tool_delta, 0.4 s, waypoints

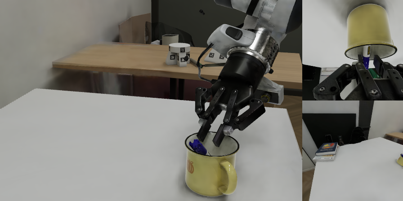R 105 281 565, -48 64 -60, 78 -1 -63, 29. Camera 381, 0 35 94, 100 0 0

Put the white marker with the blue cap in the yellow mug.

R486501480499500500501
